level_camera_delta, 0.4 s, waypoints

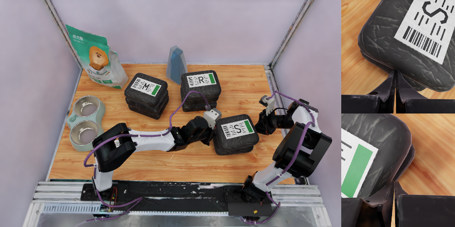R 374 860 425, -63 68 38, 71 30 64, 0. L 183 848 392, 76 47 45, 60 -25 -76, 0. Camera 947, -1 86 51, 100 1 0

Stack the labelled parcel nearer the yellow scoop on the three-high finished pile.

R478452489497500509500 L514445503503500489500
